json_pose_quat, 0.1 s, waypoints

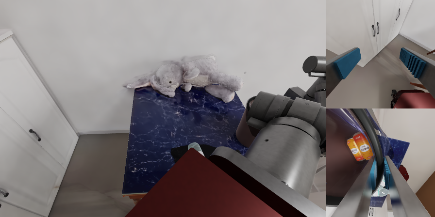R -63 -745 237, 0 1 -100, -86 51 0, 10. L 461 366 68, 75 -1 -66, 0 -100 1, 74. Base. Head -46 46. Camera 33 -55 784, 48 -51 -72, -72 -70 1
{"right": {"position": [-0.063, -0.745, 0.237], "rotation": [0.001, -0.496, 0.869, 0.003], "gripper": 0.010}, "left": {"position": [0.461, 0.366, 0.068], "rotation": [0.005, 0.912, 0.001, 0.410], "gripper": 0.074}, "base": [0.000, 0.000, 0.000], "head": [-0.800, 0.798]}

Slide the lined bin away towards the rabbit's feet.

{"right": {"position": [-0.054, -0.753, 0.246], "rotation": [-0.002, -0.500, 0.866, 0.000], "gripper": 0.000}, "left": {"position": [0.461, 0.367, 0.067], "rotation": [0.006, 0.912, 0.002, 0.410]}, "base": [0.000, 0.000, -0.001], "head": [-0.797, 0.798]}
